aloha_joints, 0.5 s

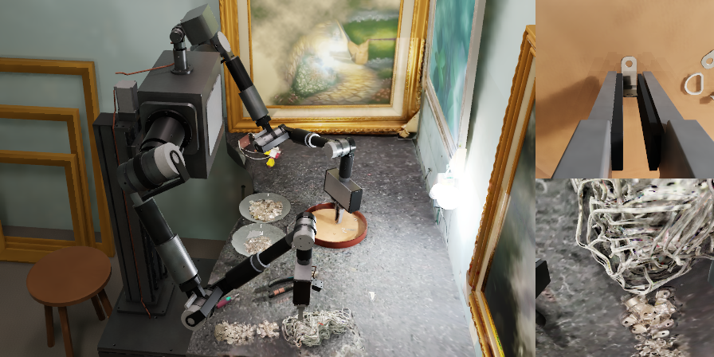R joints 119 -74 -85 -105 16 136 -1, 393 -415 84, -1 0 -100, 0 -100 0, 82. L joints -121 -106 139 -76 -18 108 -90, 496 58 24, -5 -3 -100, 58 -82 0, 7. Camera 422 -1559 1287, -9 82 -56, 99 11 0
[-2.116, -1.848, 2.423, -1.325, -0.312, 1.880, -1.571, 0.08, 2.084, -1.287, -1.481, -1.829, 0.281, 2.365, -0.020, 1.00]

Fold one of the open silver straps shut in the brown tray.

[-2.258, -1.816, 2.242, -1.042, -0.678, 1.815, -1.410, 0.00, 2.084, -1.287, -1.481, -1.829, 0.281, 2.365, -0.020, 1.00]
